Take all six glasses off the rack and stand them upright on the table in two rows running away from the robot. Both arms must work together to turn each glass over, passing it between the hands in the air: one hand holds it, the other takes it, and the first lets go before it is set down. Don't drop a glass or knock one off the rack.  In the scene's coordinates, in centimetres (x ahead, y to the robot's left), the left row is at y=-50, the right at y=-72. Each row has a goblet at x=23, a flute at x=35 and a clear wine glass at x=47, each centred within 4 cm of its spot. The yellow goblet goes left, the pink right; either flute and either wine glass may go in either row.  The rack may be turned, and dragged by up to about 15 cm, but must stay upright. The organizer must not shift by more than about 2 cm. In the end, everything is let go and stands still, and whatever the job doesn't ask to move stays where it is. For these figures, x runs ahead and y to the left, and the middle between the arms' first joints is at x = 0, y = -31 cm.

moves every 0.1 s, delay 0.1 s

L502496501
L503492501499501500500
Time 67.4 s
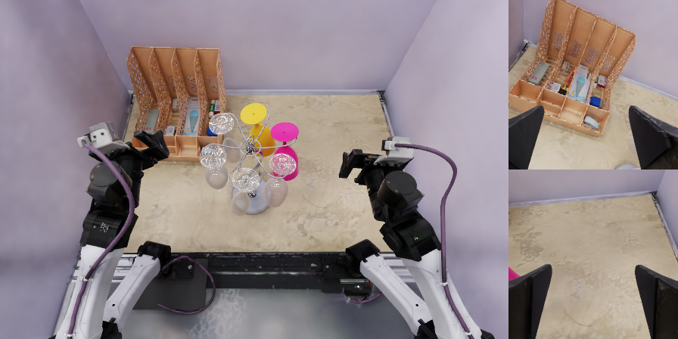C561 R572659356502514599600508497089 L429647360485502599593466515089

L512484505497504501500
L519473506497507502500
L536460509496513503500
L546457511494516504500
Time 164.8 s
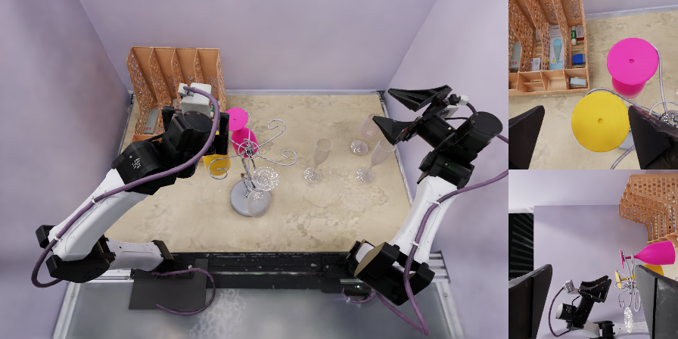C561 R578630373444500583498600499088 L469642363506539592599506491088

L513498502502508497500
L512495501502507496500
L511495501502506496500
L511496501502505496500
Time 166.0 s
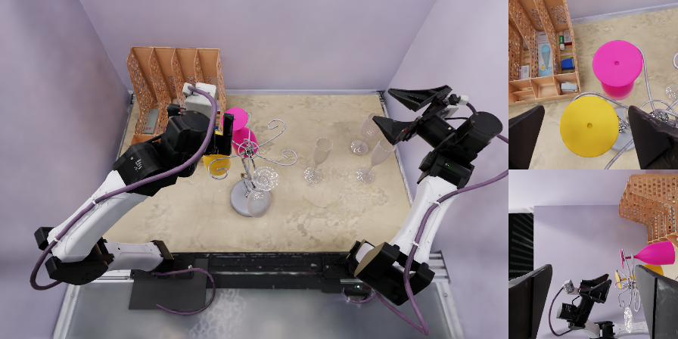C561 R578630373444500583498600499088 L473641363514537592598504483088

L500508499
L500515499
L500522499
L500522499
L501517499
L502509500
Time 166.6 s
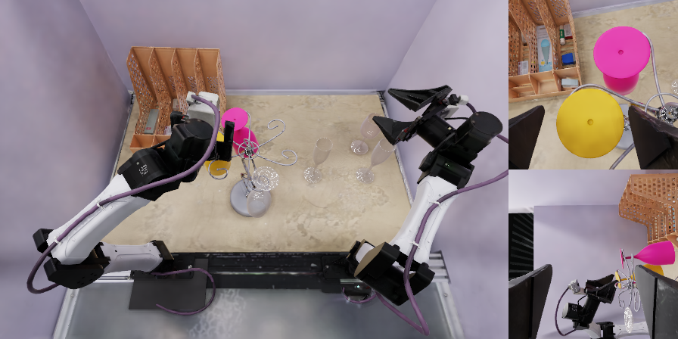C561 R578630373444500583498600499088 L472649363513539591598506483088

L502506500
L502505500
L501509500
L501509499
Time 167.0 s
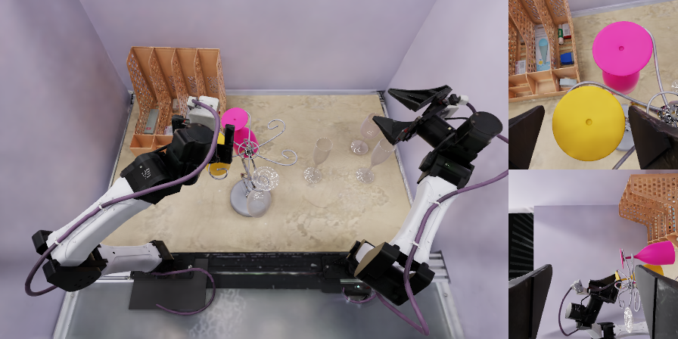C561 R578630373444500583498600499088 L472651363514538592598505483088

L501508500
L501507500
L500506500
L500505499
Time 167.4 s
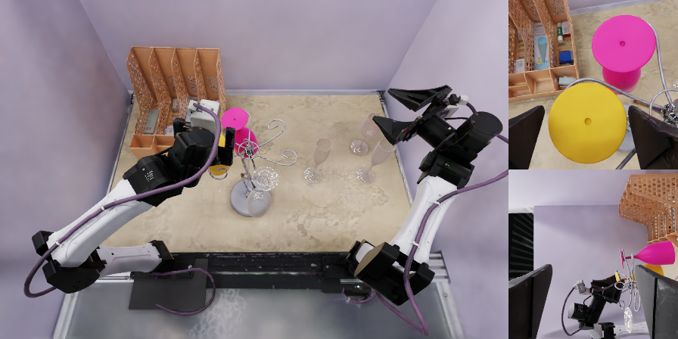C561 R578630373444500583498600499088 L472653363514538592598505483088

L501502499
hold
hold
hold
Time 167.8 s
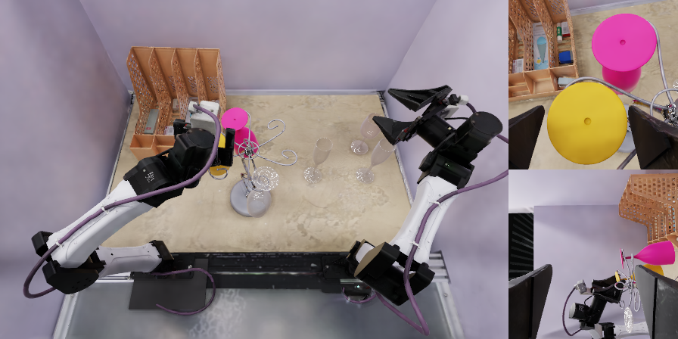C561 R578630373444500583498600499088 L473654363514537592598505483088

L499502499
L499502500
L498500500
hold
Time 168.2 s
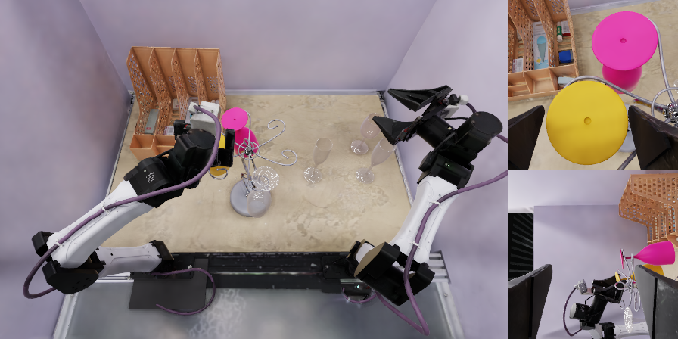C561 R578630373444500583498600499088 L472654363514537592598505483088

hold
L499499500500500499460
L500500500500500499460
L500500500500500500460
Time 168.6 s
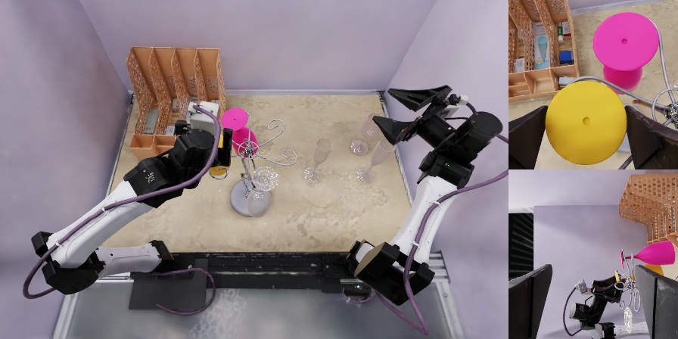C561 R578630373444500583498600499088 L472654363513537592599505484077

L501500500500501500460
L501500500500500500460
L500500500500500500460
L502495499500500501490
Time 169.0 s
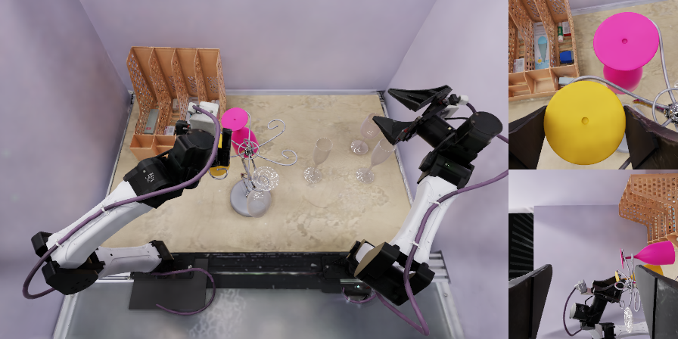C561 R578630373444500583498600499088 L472654363513537592599505484075

L501490498501500503490
L500484498501499505490
L498478499501498507490
L495478501501497509490
L491482502501497511490
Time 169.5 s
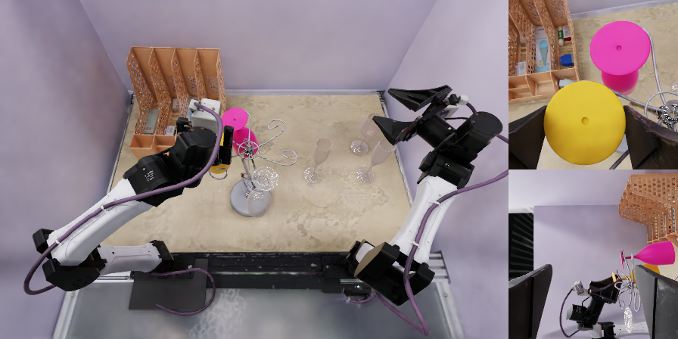C561 R578630373444500583498600499088 L473650363513536593599506484075

L489490502501497513490
L489494503500498514490
L490496504500498513490
L492497506500499511490
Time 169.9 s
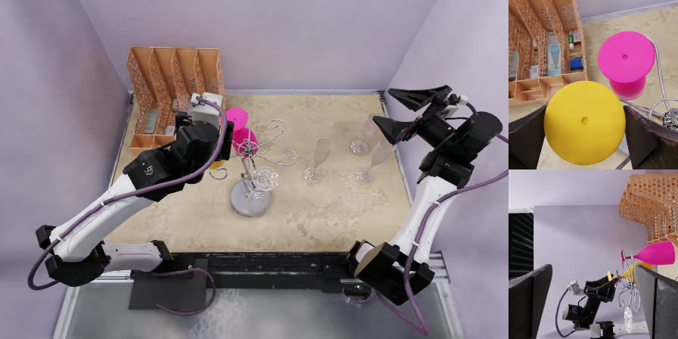C561 R578630373444500583498600499088 L472647364508535593598513487075

L494497506500499509490
L495497506500500507490
L495496505500499505490
L495495505500499504490
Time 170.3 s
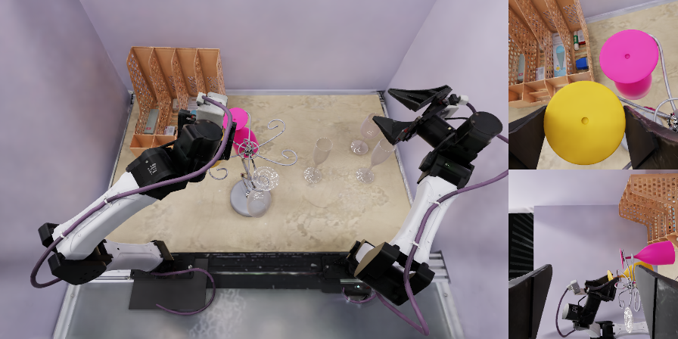C561 R578630373444500583498600499088 L472647365506536593597519486075

L496495504500499503490
L496495503
L496495503
L496495503
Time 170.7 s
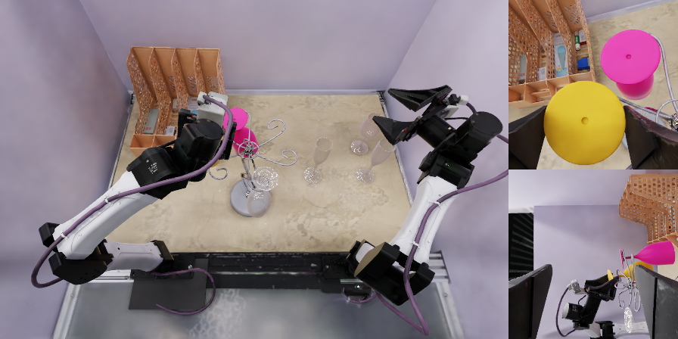C561 R578630373444500583498600499088 L472647365506536593597520486075

L496496502
L496499501
L497502500
L498502500
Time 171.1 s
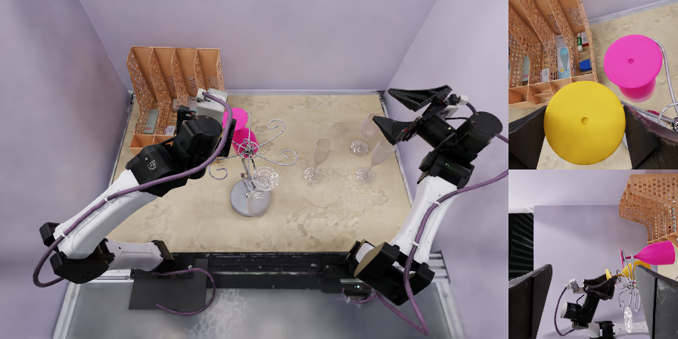C561 R578630373444500583498600499088 L471646366505535593597521487075

hold
hold
hold
hold
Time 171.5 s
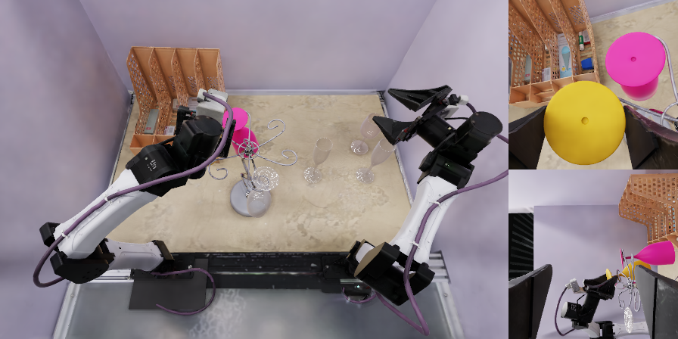C561 R578630373444500583498600499088 L470646366505536593597522487075

L503500503
L505500506
L507500508
L509498509
L511496508
L512494507502501497490
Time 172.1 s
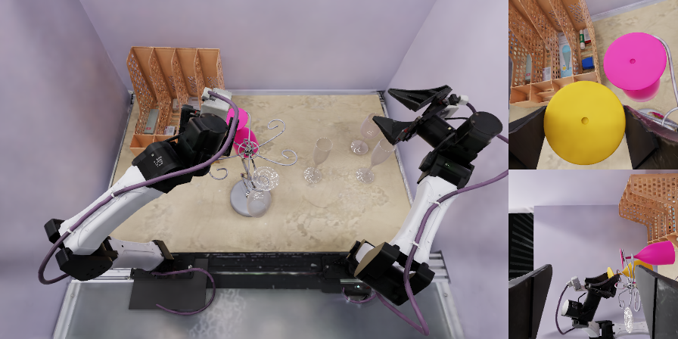C561 R578630373444500583498600499088 L472647368503538593596524487075

L514494504502501497490
L516494501502501497490
L519493498503501496490
L520495495502500496490
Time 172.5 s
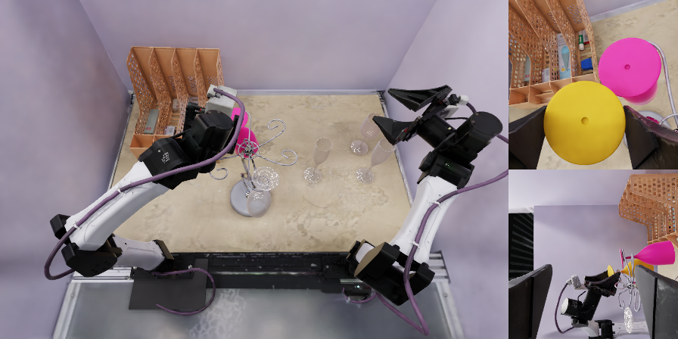C561 R578630373444500583498600499088 L474647369502538593596525487075

L521496490502500496490
L520496489502500496490
L515499485501499497490
L512500482501499497490
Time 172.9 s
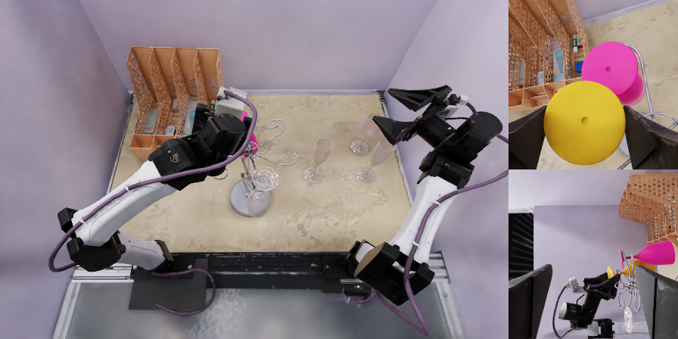C561 R578630373444500583498600499088 L480647367504536593596524486075

L505500479500498497490
L500500476
L493499476
L487499475
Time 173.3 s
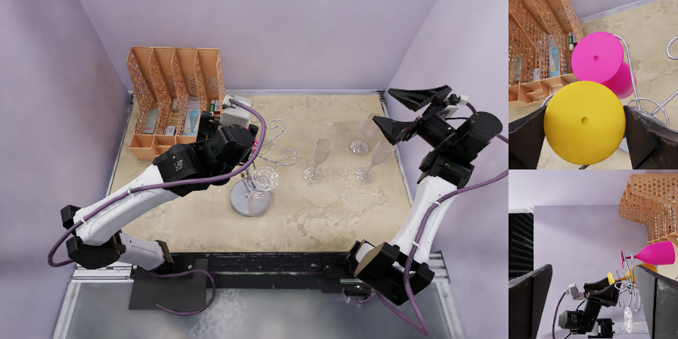C561 R578630373444500583498600499088 L483647362505536593596524486075

L480497476
L474495477502498497490
L471496482501498498490
L471501486
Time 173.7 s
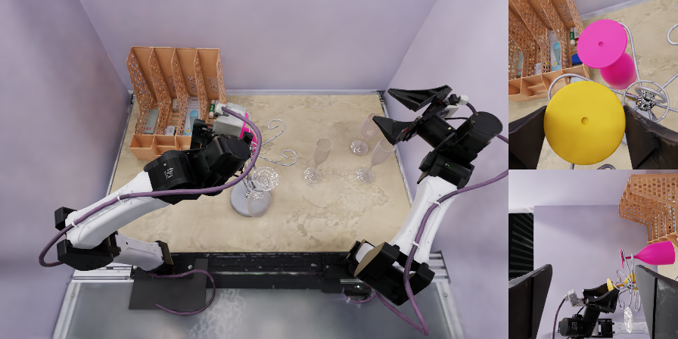C561 R578630373444500583498600499088 L478645355505535593597521487075

L475505492
L478508496
L482508498
L484508500
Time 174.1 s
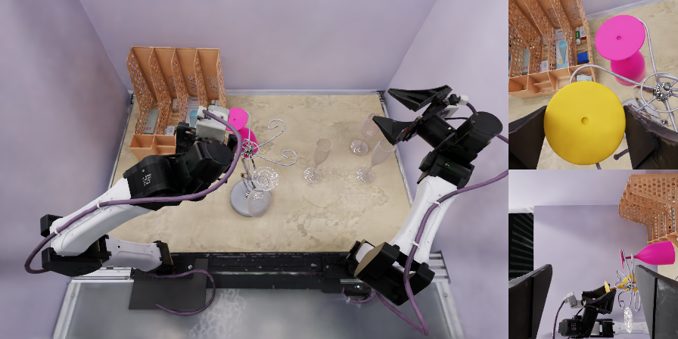C561 R578630373444500583498600499088 L471644354504534594597520488075

L491507499
L497508499499503501490
L501508499499503501490
L503508499499503500490
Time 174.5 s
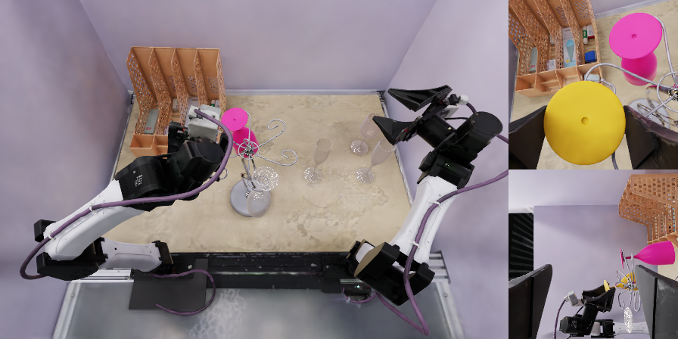C561 R578630373444500583498600499088 L468644354503534594597522489075

L503505499
L504505499
L503504499
L502502499
